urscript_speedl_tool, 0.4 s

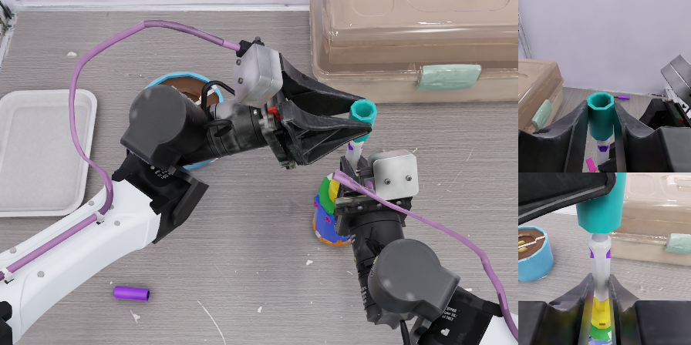R 93 610 296, -13 1 99, 99 -1 13, 16. L 84 508 306, 96 -25 11, 11 -1 -99, 26. Camera 856, -3 90 42, 100 4 0

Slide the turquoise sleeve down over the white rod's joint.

speedl(in_tool([0.000, 0.000, 0.000, 0.00, 0.00, 0.00]), a=5) # right
rq_move(253) # right
speedl(in_tool([-0.001, 0.000, 0.000, 0.00, 0.00, 0.01]), a=5) # left
rq_move(216) # left
